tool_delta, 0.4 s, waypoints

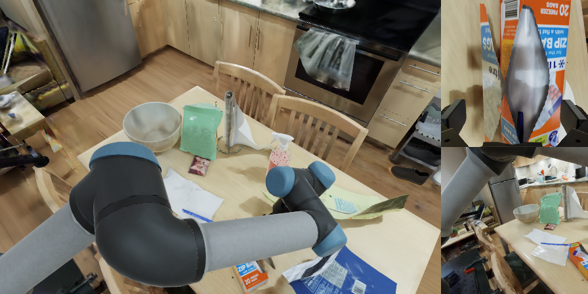R 134 817 354, -48 85 -22, -77 -53 -36, 85. Camera 917, 0 75 66, 100 0 0

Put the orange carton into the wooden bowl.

R505506566506501501501
